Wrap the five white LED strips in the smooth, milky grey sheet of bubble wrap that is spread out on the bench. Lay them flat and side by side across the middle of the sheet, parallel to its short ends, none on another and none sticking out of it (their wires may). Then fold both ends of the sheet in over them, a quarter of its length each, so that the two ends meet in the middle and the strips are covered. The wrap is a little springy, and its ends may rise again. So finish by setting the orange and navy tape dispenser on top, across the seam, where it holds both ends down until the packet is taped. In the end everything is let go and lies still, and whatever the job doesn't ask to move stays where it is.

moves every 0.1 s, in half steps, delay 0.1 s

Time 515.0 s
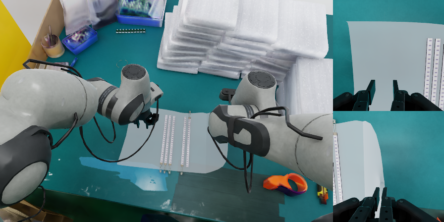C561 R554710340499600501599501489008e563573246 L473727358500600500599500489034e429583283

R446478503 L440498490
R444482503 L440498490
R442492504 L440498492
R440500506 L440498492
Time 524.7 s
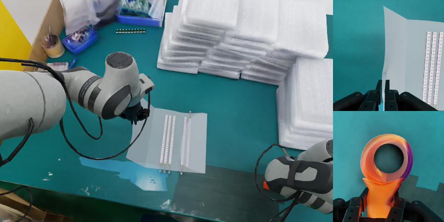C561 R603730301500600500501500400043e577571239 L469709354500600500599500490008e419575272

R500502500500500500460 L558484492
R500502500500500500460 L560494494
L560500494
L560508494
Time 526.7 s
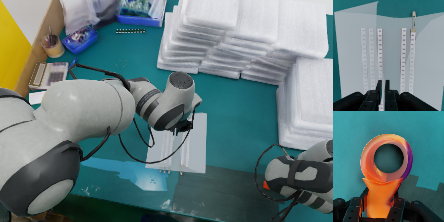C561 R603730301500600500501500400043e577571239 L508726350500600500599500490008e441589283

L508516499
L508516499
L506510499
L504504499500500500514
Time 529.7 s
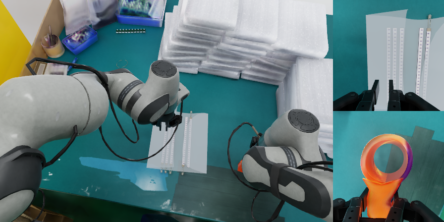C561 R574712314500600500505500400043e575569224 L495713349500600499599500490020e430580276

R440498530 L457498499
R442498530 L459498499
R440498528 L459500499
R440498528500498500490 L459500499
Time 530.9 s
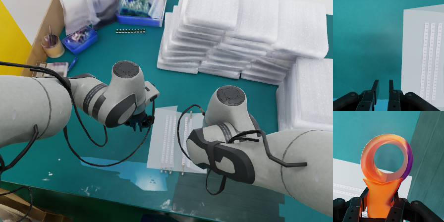C561 R534712331500600500509500400042e562572242 L470713348500600499599500490020e419574271

R442496530 L459498497
R442498528 L461498496
R440496530498498498490 L459498497
R467496520 L474500500
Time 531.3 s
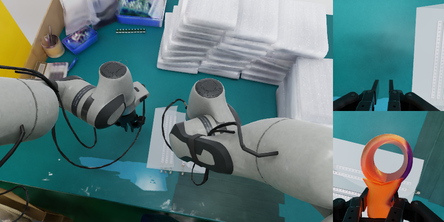C561 R521712337500600500511500401042e557574248 L462713348500600499599500490020e415573269

R472496517 L478500500
R474496516 L479500497
R461496521 L471500499
R478496512 L482498499
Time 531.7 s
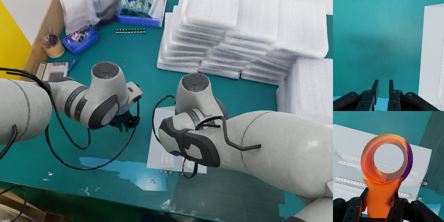C561 R514712340500600500512500401042e554576252 L457713348500600499599500490020e414573268

R489494510 L488498498
R489494510 L489500498
R484494511500498500490 L486500498
R485498509 L486500500
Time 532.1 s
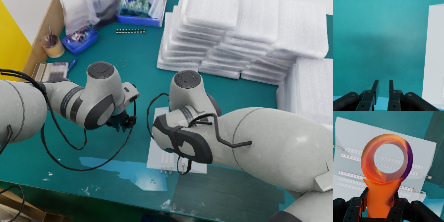C561 R510712342500600499512499401042e552577254 L455713348500600499599500490020e412572267

R491496508 L488498500
R489494508 L488498500
R487494508 L488498498
R489496508 L489500498
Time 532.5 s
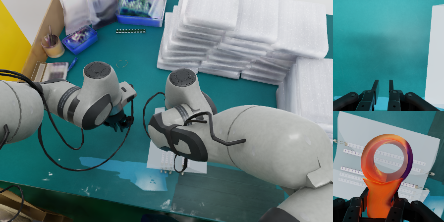C561 R507712343500600499513499401042e550578255 L453713348500600499599500490020e412572267

R497496507 L494500499
R501496504 L496500501
R502494502
R502494502
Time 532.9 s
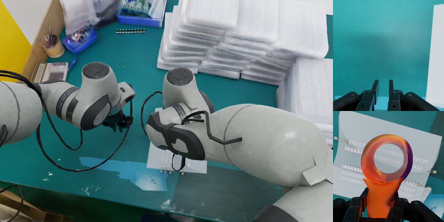C561 R505712344500600499513499401042e550579256 L452713348500600500599500490020e411572267

R502494502
R502496502
hold
hold
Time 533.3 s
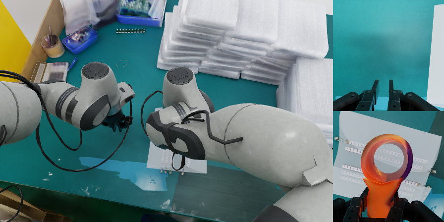C561 R506712344500600499513499401042e550579256 L452713348500600500599500490020e411572267

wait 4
R500514500
R500528502
R501542504
R499540506
R499530504
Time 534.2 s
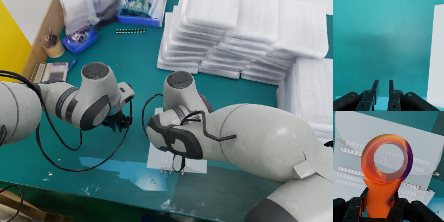C561 R506718344501600499513499401042e548581258 L452713348500600500599500490020e411572267

R497522505
R497514505
R496514503
R496512503
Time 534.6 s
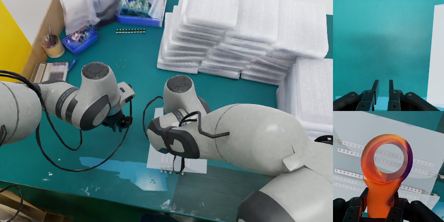C561 R506722345501600499513499401042e547582261 L452713348500600500599500490020e411572267

R496516503
R496518503
R496514503
R496510503
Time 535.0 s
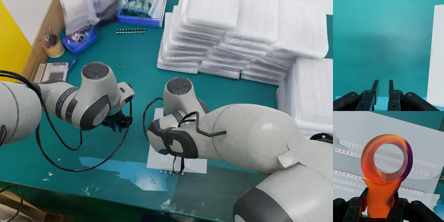C561 R506724345501600499513499401042e546583262 L452713348500600500599500490020e411572267

R496506503500500502524
R496504503500500502524
R496502503500500500524
R498502500500500500517
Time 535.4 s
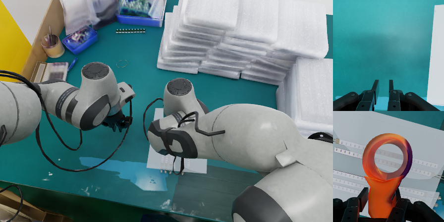C561 R506725345500600500513499401053e546584263 L452713348500600500599500490020e411572267

R498502500500500500508
hold
hold
R498486500
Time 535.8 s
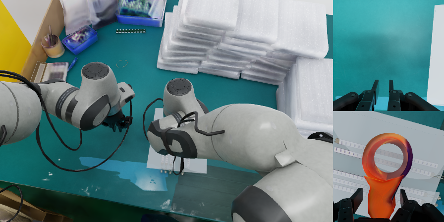C561 R506725345500600499513499401066e546584262 L452713348500600500599500490020e411572267

R498470500
R500450498
R504440497
R504438497
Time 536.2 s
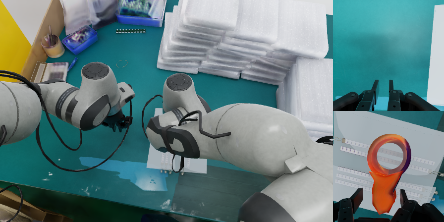C561 R505718345500600500513500401066e548581259 L452713348500600500599500490020e411572267

R504440497
R502440498
R504440497
R504466497
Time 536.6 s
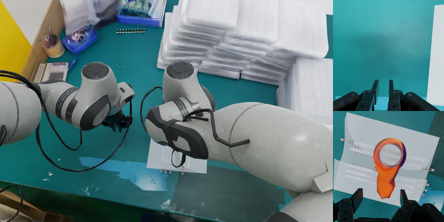C561 R505705345500600500513500401066e551578254 L452713348500600500599500490020e411572267

R504490497
R504508499
R502502502
hold
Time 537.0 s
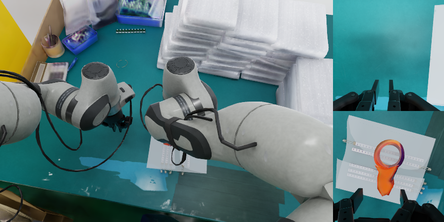C561 R506703345500600499512499401066e552577252 L452713348500600500599500490020e411572267

hold
hold
hold
hold
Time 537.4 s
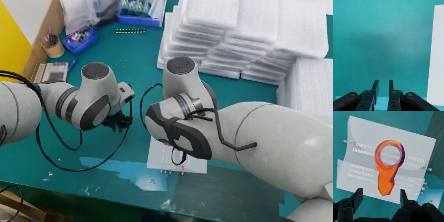C561 R506703345500600500513500401066e552577252 L452713348500600500599500490020e411572267

hold
hold
hold
hold
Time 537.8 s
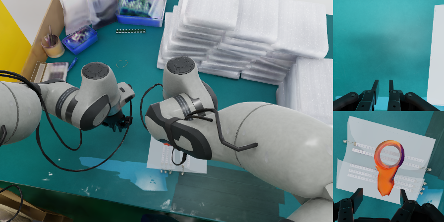C561 R506703345500600500513500401066e552576252 L452713348500600500599500490020e411572267

hold
hold
hold
hold
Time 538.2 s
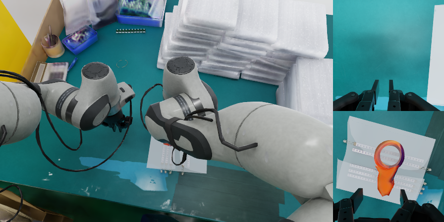C561 R506703345500600500513500401066e552576252 L452713348500600500599500490020e411572267

done
